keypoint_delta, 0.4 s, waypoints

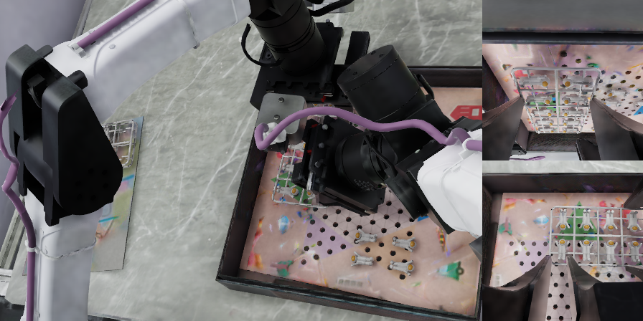R -176 650 304, -83 51 21, 24 -1 97, 19. L -183 669 407, -1 100 -2, 96 1 -29, 76. Camera 718, -35 82 45, 92 39 0

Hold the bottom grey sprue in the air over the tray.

R493497508502500505500500496 L496496502462499515538500489
